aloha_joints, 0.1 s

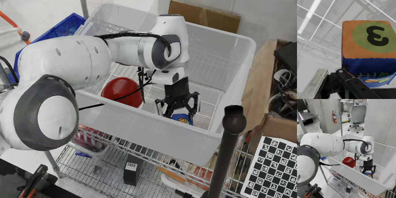R joints 13 73 -36 -55 13 100 129, 667 -155 71, -39 -32 -86, 65 -76 -1, 68. Camera 158 -296 907, 53 27 -80, 45 -89 0
[0.234, 1.268, -0.629, -0.956, 0.231, 1.753, 2.251, 0.77]

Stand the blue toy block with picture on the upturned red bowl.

[0.273, 1.105, -0.628, -1.140, 0.289, 1.840, 2.138, 0.32]
